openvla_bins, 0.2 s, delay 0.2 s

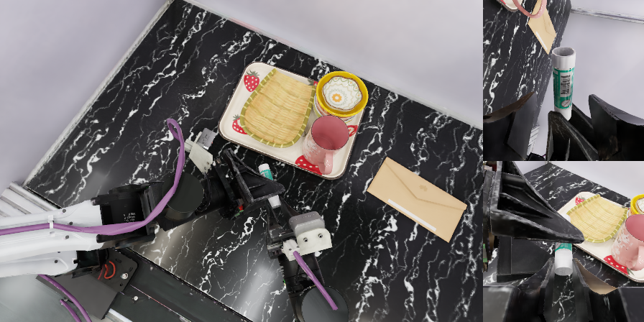R 61 77 552, -26 -89 38, 97 -24 8, 19. L 49 57 563, 84 -29 46, 31 -44 -84, 60. Camera 766, 0 -31 -95

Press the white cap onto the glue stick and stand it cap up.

128 128 128 128 128 128 0 115 133 121 128 129 128 176
